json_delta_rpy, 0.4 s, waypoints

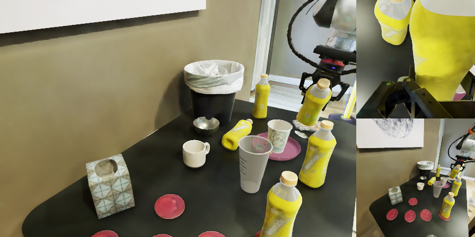R 357 -251 225, 11 42 -90, 98 8 15, 61. Camera 219 573 564, 61 -65 -46, -75 -66 -5

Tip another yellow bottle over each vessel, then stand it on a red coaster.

{"arm": {"position": {"x": 53.1, "y": 34.9, "z": 29.2}, "rotation": {"roll": -15.9, "pitch": 0.0, "yaw": -3.8}, "grip": 0.24}}
